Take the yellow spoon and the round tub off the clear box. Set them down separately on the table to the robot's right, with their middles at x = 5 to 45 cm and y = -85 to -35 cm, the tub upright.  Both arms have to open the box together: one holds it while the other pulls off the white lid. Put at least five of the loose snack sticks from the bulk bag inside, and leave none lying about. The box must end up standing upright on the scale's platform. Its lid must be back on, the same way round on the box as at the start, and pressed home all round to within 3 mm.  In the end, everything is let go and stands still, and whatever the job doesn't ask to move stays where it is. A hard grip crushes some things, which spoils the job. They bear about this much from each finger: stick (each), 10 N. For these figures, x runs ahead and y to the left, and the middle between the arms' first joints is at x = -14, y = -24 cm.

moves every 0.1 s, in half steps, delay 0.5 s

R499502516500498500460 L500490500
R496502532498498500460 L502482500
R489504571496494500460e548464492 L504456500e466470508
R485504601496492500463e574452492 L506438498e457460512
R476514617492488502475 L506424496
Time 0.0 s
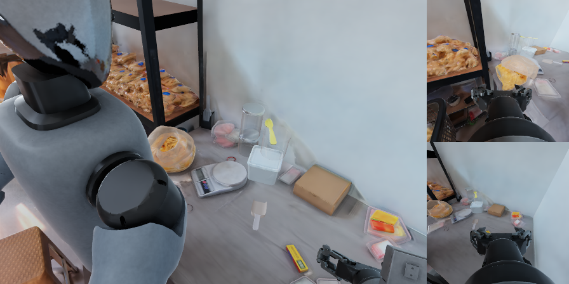C537 R574631327528559576594500465103e474601228 L411669481576556532539500408104e342643370

R476512621492488502486 L510416496
R476508627494488502500e625464522 L522416491e461460528
R478506625494488502500e632446532 L529426489502504502500e451444528
R478514621492488502500 L543444482500508504460
R480514619492488502500 L553452481500508504460
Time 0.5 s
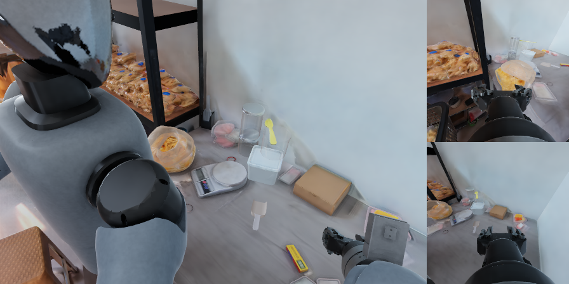C537 R573632345525562575595499468041e488595228 L412658481576556532539499408104e336638372

R482510619492490500500 L565470473498510506467e436388543
R486508619492490500500 L575482468498512506487
R484510619494490500500 L582488466498514504500
R490510619494490500500 L587488468498514504500e478420577
R490512619492490502500 L587494468498512506500e484414589
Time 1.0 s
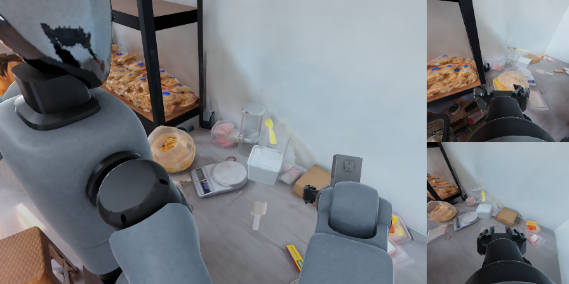C537 R568634377517566573597500478038e519585239 L422640478578556529536499407076e326624381

R492512619492492500500 L587496468500510508500
R494512618494492500500 L589500468498508506500
R492510621494492500500 L589502468498508506500
R496508620494494500500 L587510470498508508500e533438613
R494506622494492500500 L587512472498506510500e546444618
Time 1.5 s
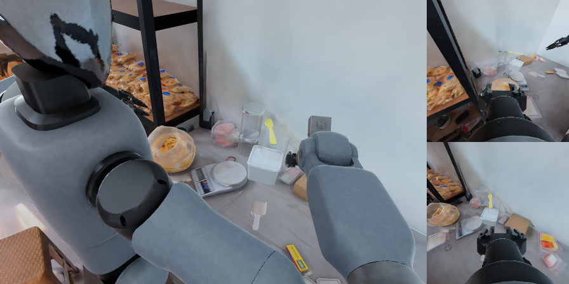C537 R563636408510570571599500487038e547573265 L442635472578559521527499404063e318603398

R496508616494492502500e509448638 L577510476498504508500
R497508610494494502500e496442634 L567508477498504506500
R510502578496498498500 L545506486
R509500552498498498500 L530502495
R507504522e492480532 L512502499
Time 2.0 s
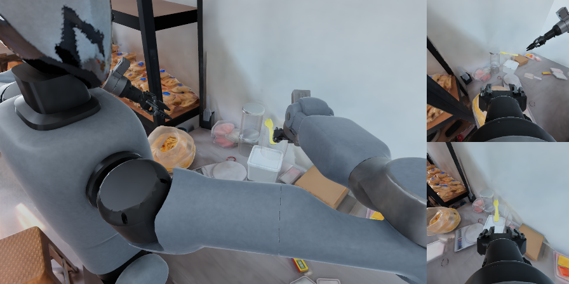C537 R559638439504574567600500495038e560563297 L465635465575564516522499402063e322589423

R504504508e493482516 L504500500
R508500500
hold
hold
hold
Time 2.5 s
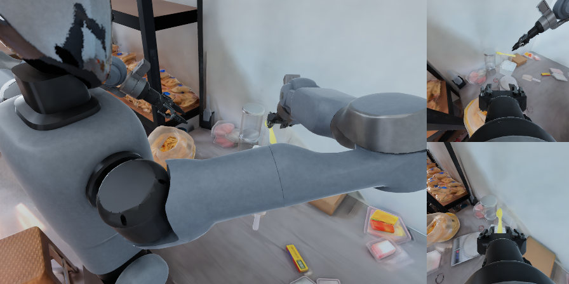C537 R557640457500576565600501500038e560556319 L476636462574566514520499402063e331583438

R500506506
R500512510
R501528518e492488534
R503542526e490490547
R505540522
R507534516
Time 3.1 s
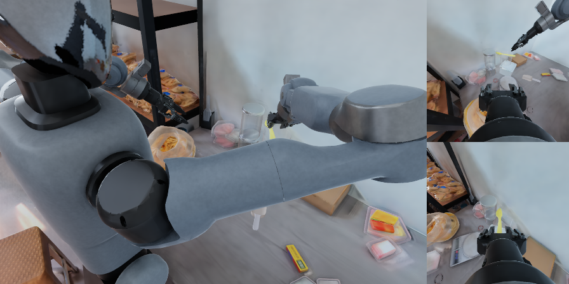C537 R558640457500576565600500499038e559554322 L476636462574566515520499402063e331583439

R504532508
R502526504e495496520
R502518502e493488516
R502510500
R502504500
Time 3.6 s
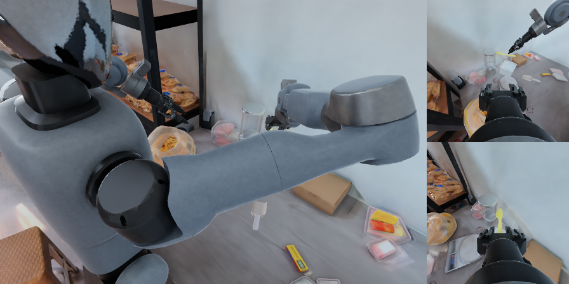C537 R559647463500576565600501499038e558553329 L476636462574566515520499402063e331583439

R500504498
R500504498498502500492
R500504498498502500492
R500504498500500500484
R502504498500500500484
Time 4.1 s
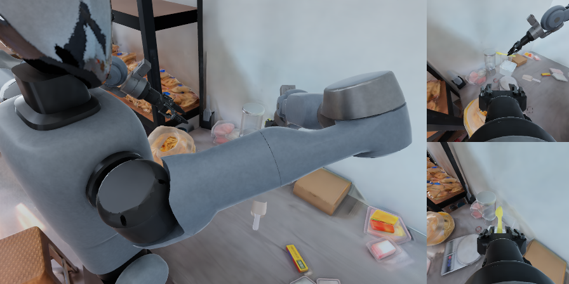C537 R559651463500576565600500499038e557553332 L476636462574566515520499402063e331583439

R500504498500500500484
R500504498498500500486
R500502498498500500492
R500502498500500500492
R500502498500500500492
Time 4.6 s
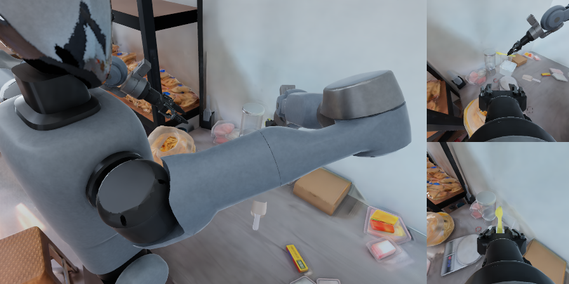C537 R559651464501576565600500499022e557553332 L476636462574566515520499402063e331583439

hold
hold
hold
R500494500
R500488500
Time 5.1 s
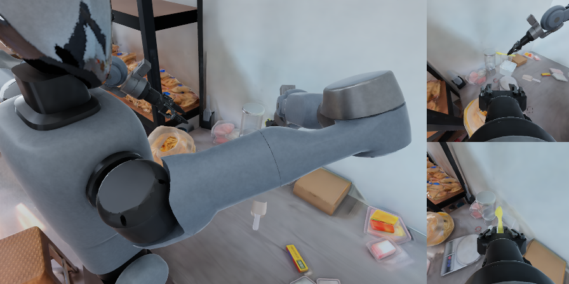C537 R559651464501576565600500499022e557553332 L476636462574566515520499402063e331583439

R500470498
R500454498
R508454468502508500490e494462462
R515464437504514500490e497462436
R521484403502518500490
R519494389502520502490
R517510391502518502490
R513524397502518500490
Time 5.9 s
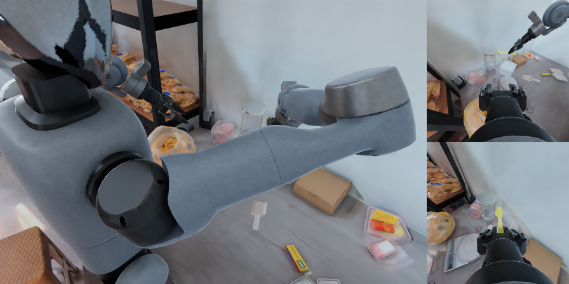C537 R560646460502577564600500496022e557551326 L476636462574566515520499402063e331583439

R515546403500516500490
R512560409502514502490
R516574415502514500490
R514584415500514500490
R514586417500514502490
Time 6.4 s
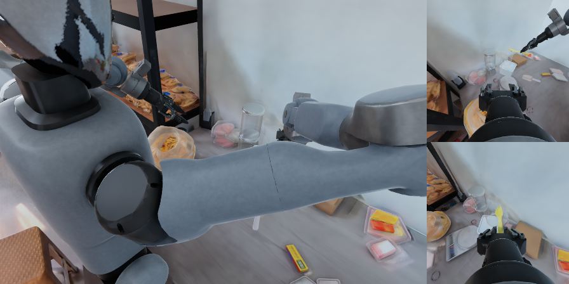C537 R568648433514577563598500478022e557549305 L476636462574566515520499402063e331583439

R516586417502514502490
R515594431502512500490
R511602443500510500490
R512604461
R513604473e515550529
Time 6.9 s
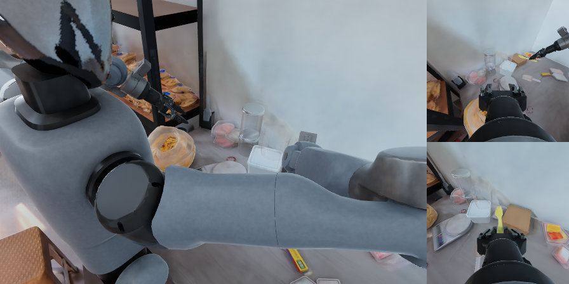C537 R572665412521577561594500467022e558557291 L476636462574566515520499402063e331583439

R509576488e511542525
R508548496
R508518510
R506506508
R504502504
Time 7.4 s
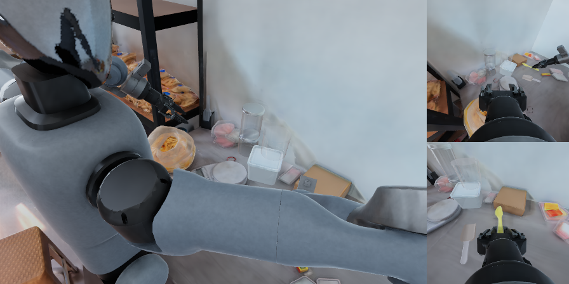C537 R575693396526577559592500460022e559567289 L476636462574566515520499402063e331583439

hold
R502502500500500500517
R502502500500500500517
R502502500500500500513
hold
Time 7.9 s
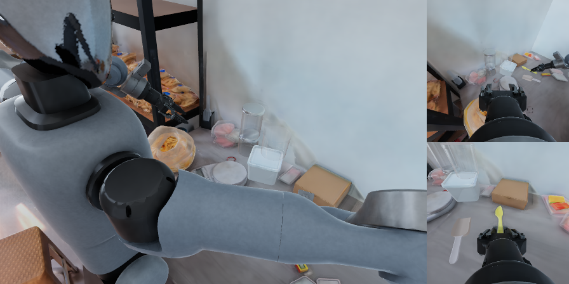C537 R575699396526576559592500460022e561572293 L476636462574566515520499402063e331583439

hold
hold
hold
hold
hold
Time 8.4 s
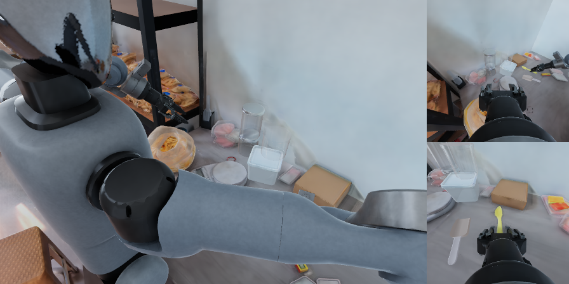C537 R576699396526576559591500460036e560572292 L476636462574566515520499402063e331583439

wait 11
R498484500
R498466500
R493430520502500502540
R488404545504500500540
R472402583506500498540
R459414606504498498537
R452422616504496500525
R458422616506498498514e509486572
R465432604510496496500e507496558
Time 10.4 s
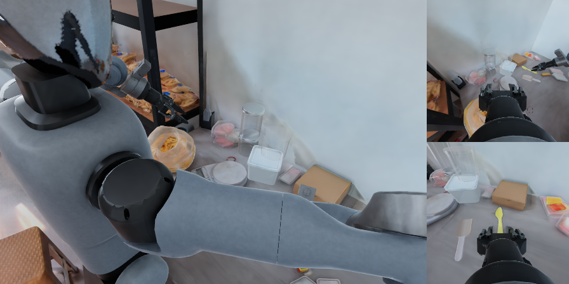C537 R574690398525578558591500460066e560569292 L476636462574566515520499402063e331583439

R468442594514494495500
R482456575522492495500
R485462569528488493500
R496478548534484490500
R500484542539480488500
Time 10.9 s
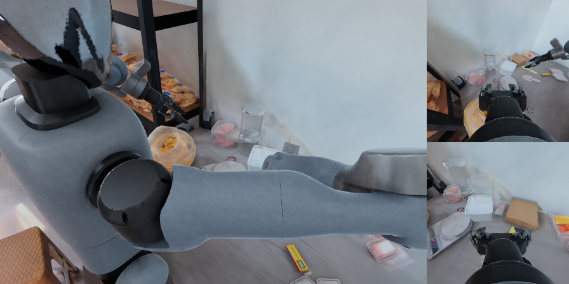C537 R563672423525575561592500462102e561564303 L476636462574566515520499402063e331583439

R509498526540482490500
R511498523540482490500
R515498515530488491500
R514500509520494493500
R508494510510496498500
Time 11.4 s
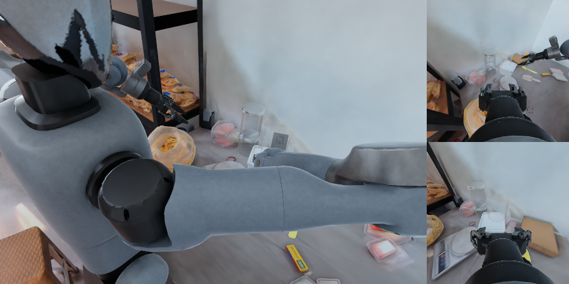C537 R559664439520555581597502475102e562568308 L476636462574566515520499402063e331583439

R504494506
R506488506
R504488506
R504488506
R504488506
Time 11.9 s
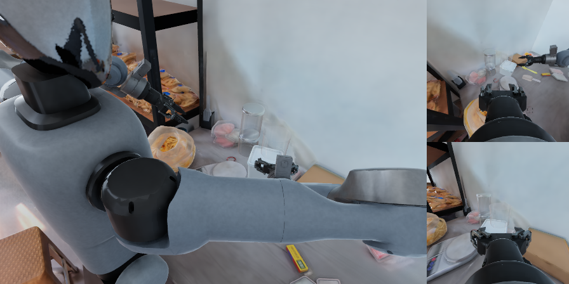C537 R560665442514535593599500485102e563576307 L476636462574566515520499402063e331583439

R504488506
R504494504
R502496502
hold
hold
hold
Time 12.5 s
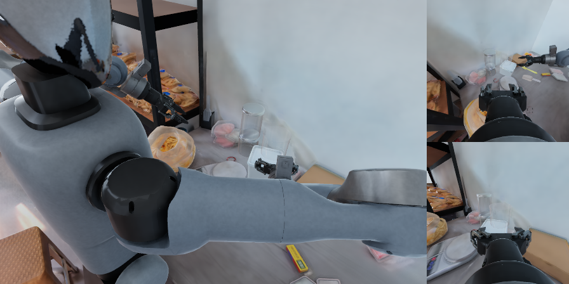C537 R560664443513535593599501486102e563577308 L476636462574566515520499402063e331583439

hold
R500502508
R501506514
R504514532
R506522544
R509522554
R513522553
R512520545
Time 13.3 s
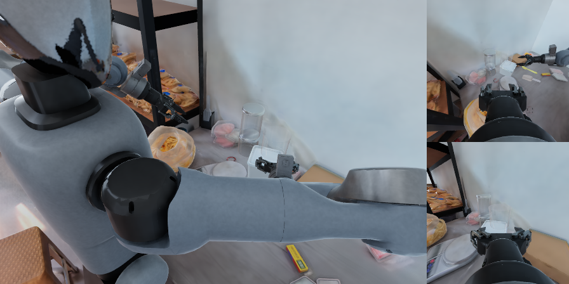C537 R560664445513534593599500486102e563577310 L476636462574566515520499402063e331583439

R510518536
R507516528
R505514526
R507514526
R507514524
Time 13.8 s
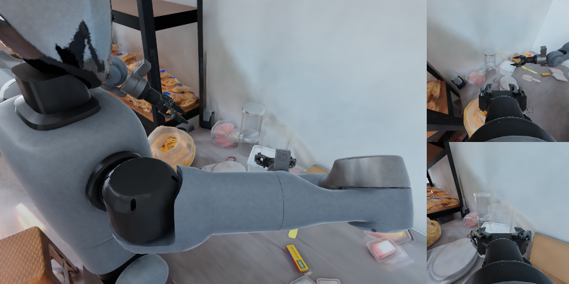C537 R562668457513534593599501486102e563581320 L476636462574566515520499402063e331583439

R507514522
R505512522
R503510516
R502508510e495496522
R502508504e497494516
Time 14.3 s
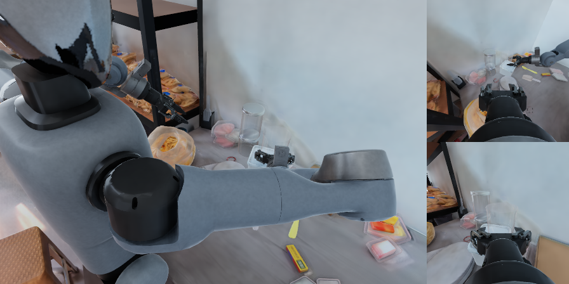C537 R563671464513534593599501486102e562584327 L476636462574566515520499402063e331583439

hold
R504502498500500498495
R502502498500500498495
R500502498500500500490
R500500500500500500490
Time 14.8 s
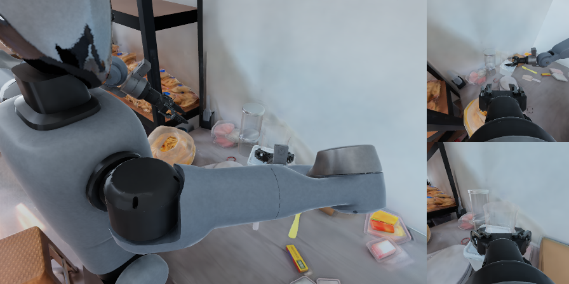C537 R563673468513534593599501486102e561585331 L476636462574566515520499402063e331583439

R500500500500500500495
R500500500500500500495
R500500500500500500495
R500500500500500500505
hold
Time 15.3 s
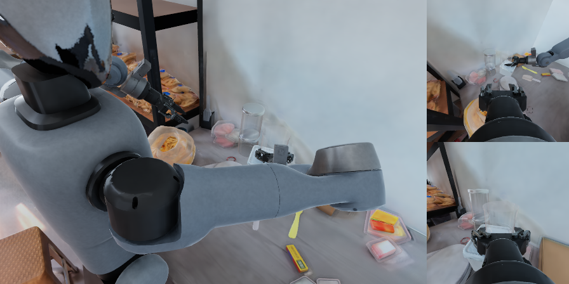C537 R564673467514534593599500486099e561584332 L476636462574566515520499402063e331583439

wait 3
R500494500
R500488500
R502474494
R503466488500502500500
R512472459502508500500
R515486431500510500500
R517502405498512502500
R517498401500512502500
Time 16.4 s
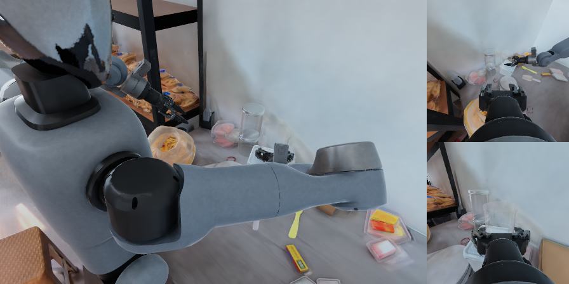C537 R564670467513534593599500486099e561583329 L476636462574566515520499402063e331583439

R517500399500512502500
R519502399500514502500
R525502403500514500500e493508406
R529506404500512500500e489512404
R540512406500514502500
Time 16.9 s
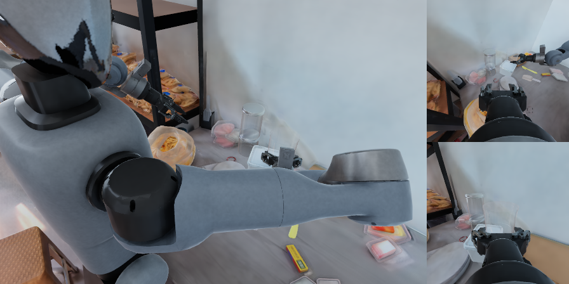C537 R570667450523534591597500476099e562579316 L476636462574566515520499402063e331583439

R542512412500512502500
R550518413500512502500
R558520417500512500500
R566522421500512500500
R570526421498512500500e481512447
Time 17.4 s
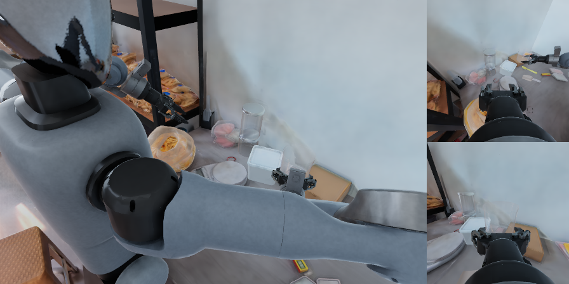C537 R579667425534533588593500465099e561578296 L476636462574566515520499402063e331583439

R572526420498512500500e482512453
R574524420500512500500
R574524422500514500500
R572530420498514500500
R559538433500510500500
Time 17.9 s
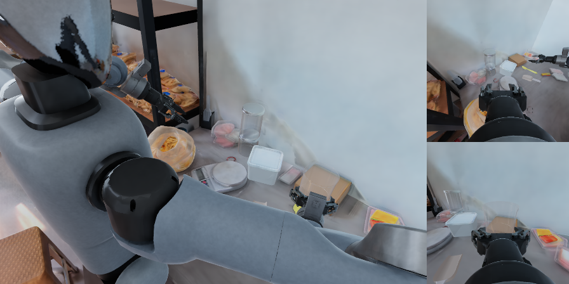C537 R593672405542534584589501455099e557579282 L476636462574566515520499402063e331583439

R551546441500508498500
R532562458
R521570473
R509570484
R507562486
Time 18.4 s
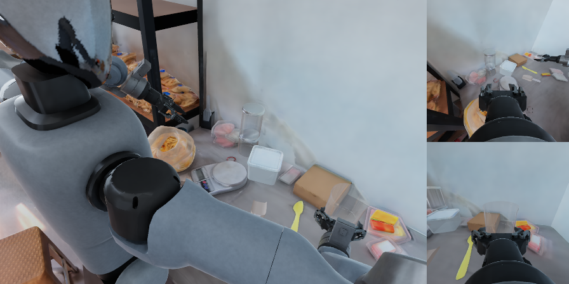C537 R610678387550533580585501447099e555582276 L476636462574566515520499402063e331583439

R506542492
R504528496
R504516498
R500510500e505500518
R500506498e505496514
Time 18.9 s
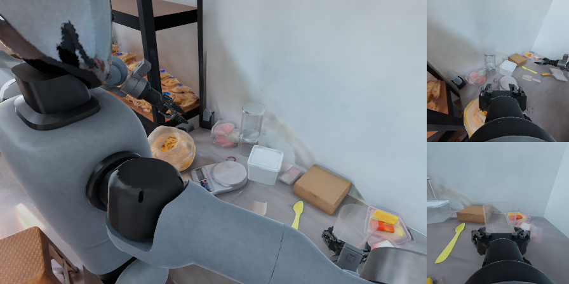C537 R615693380552533579584500445099e557587282 L476636462574566515520499402063e331583439

R498506498
R498506498498500502514
R498506498
R498504496
hold
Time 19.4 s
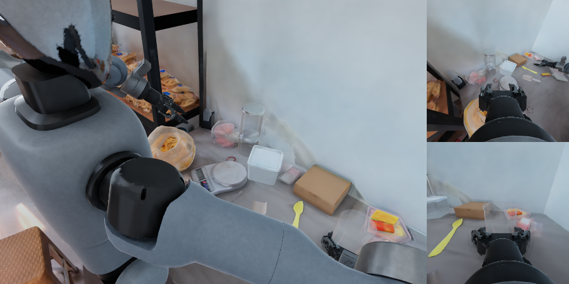C537 R615697380552533579583500445099e558591286 L476636462574566515520499402063e331583439

hold
hold
hold
hold
hold
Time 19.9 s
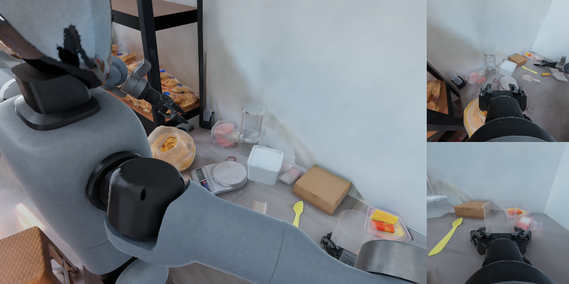C537 R615697380552534579584500445102e558590285 L476636462574566515520499402063e331583439

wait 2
R496500494
R491498486
R478498467
R470494455
R462486454500500498500
R460474462500498494500
R459446484497496488500
R460424500495494482500
R455402526497490474500
R452400536495488470500e474466457
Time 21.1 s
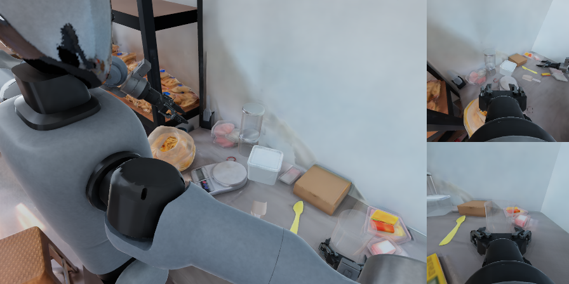C537 R610696371552534579584499445102e555588277 L476636462574566515520499402063e331583439

R444420551490484466495e487476479
R439436561486480463495
R429460569482476459490
R427474574482476457490
R424484578482474457490
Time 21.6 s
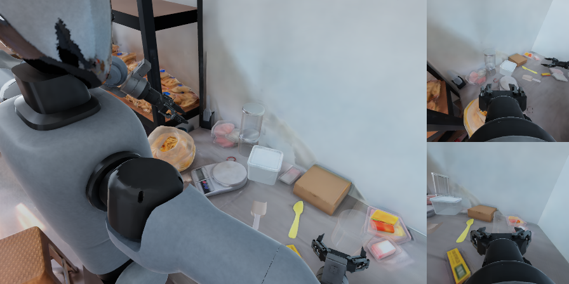C537 R600677372552528580585479452102e549582266 L476636462574566515520499402063e331583439

R422486576480474457490
R423488574480474457490
R422482576480474455490e531492565
R424482576480474455490e531490569
R422482578480472455490
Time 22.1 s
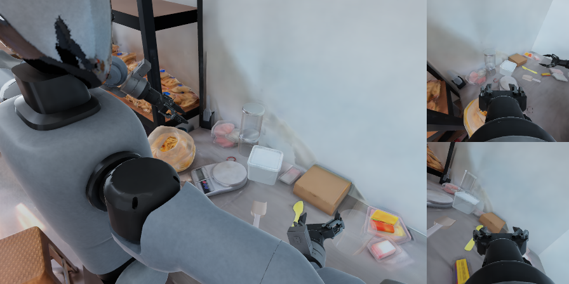C537 R583667389545523586577441475089e551579268 L476636462574566515520499402063e331583439

R424484576480474457490
R422484576480474457490
R423482574482474457490
R427484570482474459490
R446488551487480471490
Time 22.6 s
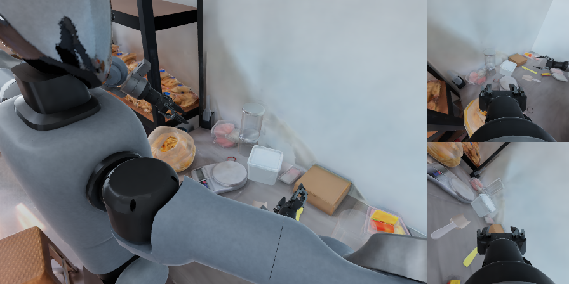C537 R564664408535524591548413505073e558578284 L476636462574566515520499402063e331583439

R464490534491488482490
R485498513496494490490
R490496506500496498490
R498500500500500500490
R500500502500500500490
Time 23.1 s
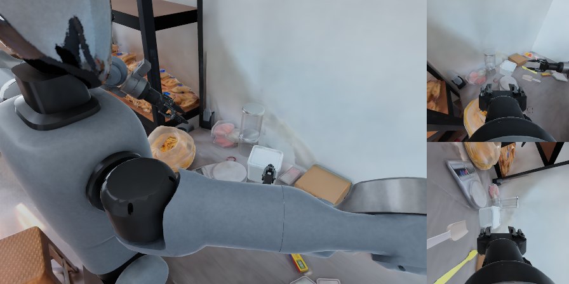C537 R547661425525529592512404526056e562574301 L476636462574566515520499402063e331583439

R500500502500500500490
R498500502500500500490
R500498502500500500491
R500500500500500500494
hold
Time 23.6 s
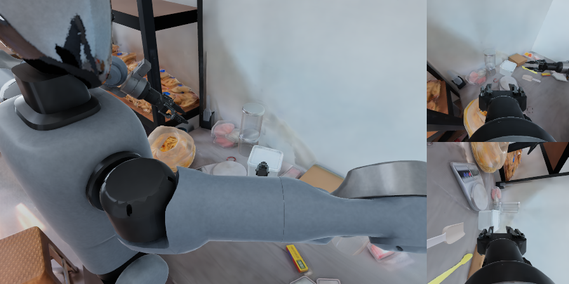C537 R545660426524530592508405529040e563573306 L476636462574566515520499402063e331583439

hold
hold
hold
R500506506504500498500
R502514510508500498500
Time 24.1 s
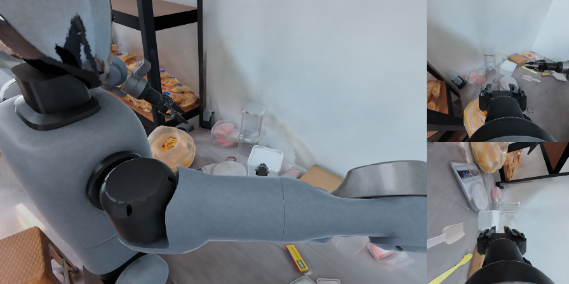C537 R545660427524530592508405529028e563574306 L476636462574566515520499402063e331583439

R507532520514500495500
R511544529520502495500
R512556533522502493500
R514560535524502493500e488586575
R516554533522502493500e484572577
R514546531516500493500
R513530523510500496500
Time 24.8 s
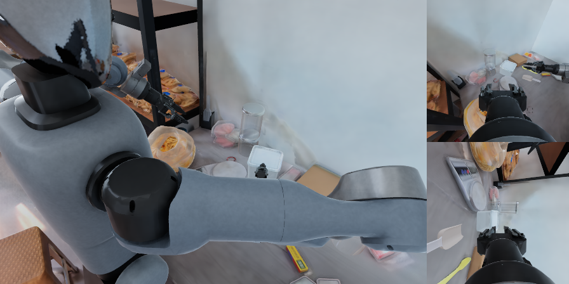C537 R545664431525519595505402518028e562582312 L476636462574566515520499402063e331583439

R513516523506502498500
R511506521e492502540
R507502520e494490544
R503498520
R507498518
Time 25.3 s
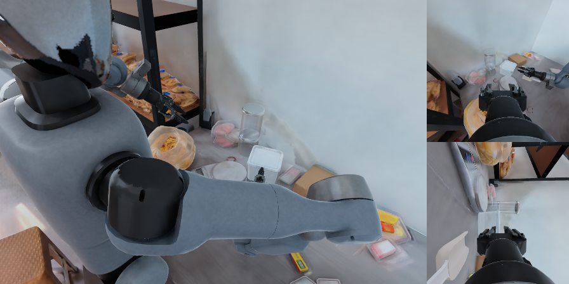C537 R547675438526502597501400502028e560598326 L476636462574566515520499402063e331583439

R507500514
R504498510
R502498506e497492518
R502498504e497492518
R500498504500498498472
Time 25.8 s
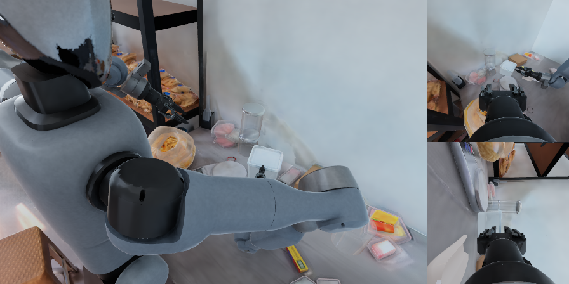C537 R549676443527501596501400501028e558599333 L476636462574566515520499402063e331583439

R502498500500500498472
R502498500500500500482
R500504498500500500491
R500504500500500500491
R500504500500500500491
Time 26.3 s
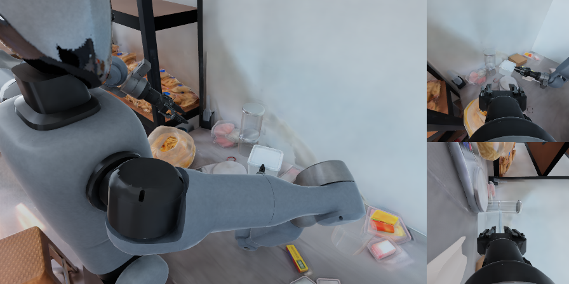C537 R549676444527501596501400501018e558599335 L476636462574566515520499402063e331583439

hold
hold
hold
hold
R500494498
R500486498 L500500500500500502500
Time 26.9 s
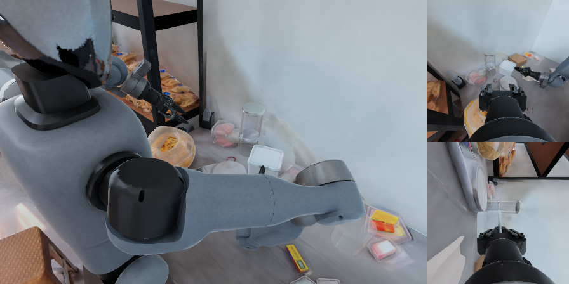C537 R549675444527500596500400500009e558597335 L476636462574566515520499402063e331583439

R500466500
R500448502
R490438502
R480442499502496500491
R456456494502494500491e504468502 L502500500
R441462491504492498491e500482506 L504504496
R415478488502488500491 L508506490498494504500
R407482484502488500491 L511510483498492504500
R401486483504488502491 L517516471498490506500
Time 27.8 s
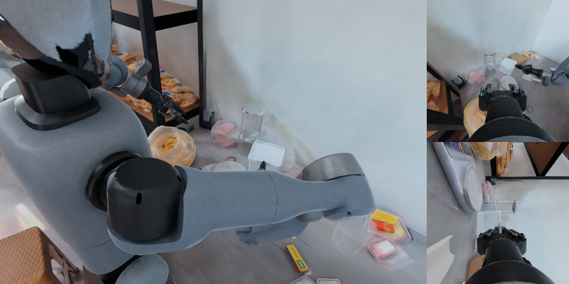C537 R548667443526502596501400502009e559592334 L476637462574566515520499402063e332582440

R401490481502488502491 L519520469496486508500
R415494484502490500491 L524524457496484510500
R429494487504490500491 L526526455496480510500
R452500492504494500491 L528530449494480510500
R468502498502496500491 L530532451494480510500
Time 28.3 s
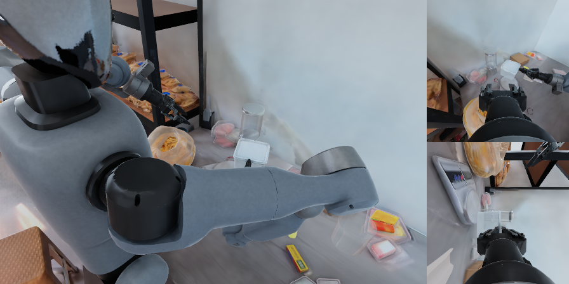C537 R529664439519501598500400501009e559591335 L478638461571568520527499404063e337580445

R482502501 L528534453494482510500
R492502504e498516494 L528536455496484510500
R496502504e500514494 L526536461498488508500
R502502502 L526540463498492506500e598508529
L522544467498494504500e581516520
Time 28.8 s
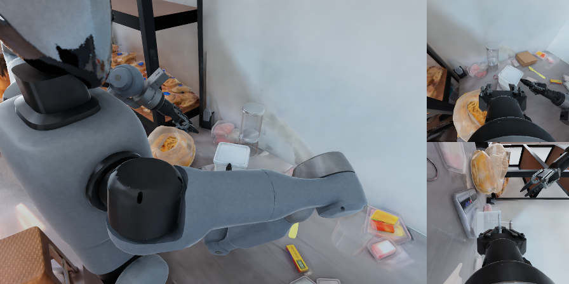C537 R514666435513502599500400502009e558596337 L485643451560574530546499411063e357574459

L522546467
L519546471
L517548471
L511536479
L505526486e530494501
